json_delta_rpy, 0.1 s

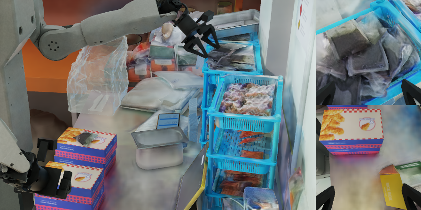R 325 -457 201, 11 68 -72, 99 -16 0, 90. L 722 179 352, 70 -33 -63, -49 -86 -10, 86. Camera 685 -1462 938, -8 89 -44, 100 9 0

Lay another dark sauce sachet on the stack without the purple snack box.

{"left": {"position": {"x": 1.7, "y": -0.3, "z": -1.6}, "rotation": {"roll": -0.6, "pitch": -0.1, "yaw": 0.8}, "grip": 0.97}}
